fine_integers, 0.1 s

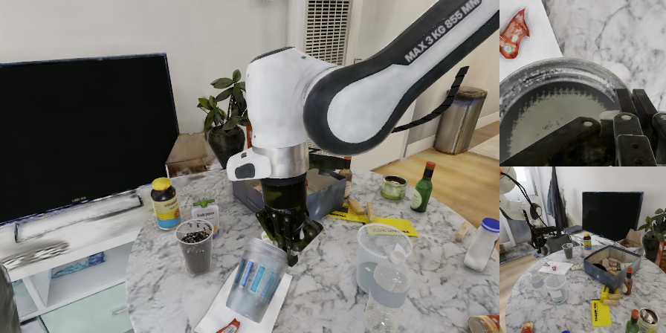R 505 293 204, -16 1 -99, -99 -5 16, 6. Camera 267 612 584, 65 -61 -44, -69 -72 -2
50536,29313,20441,21974,-20977,-1877,597

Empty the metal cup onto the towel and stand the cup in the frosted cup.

51369,27067,23239,19016,-22207,230,3
